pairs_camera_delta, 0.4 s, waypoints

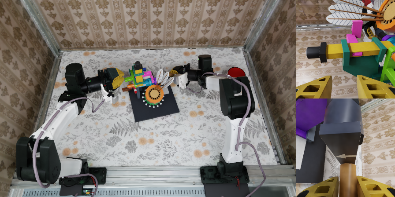R 123 -127 1075, -87 -12 48, -14 -87 -47, 18. L -109 -89 847, 90 -30 32, -11 55 83, 26. Camera 965, -2 -50 -87

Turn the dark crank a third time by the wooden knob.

R: position x=+0 y=+26 z=+16 rotation rx=-1.6 ry=-0.9 rz=-0.5 grip=-3 | L: position x=+0 y=+0 z=+0 grip=-1
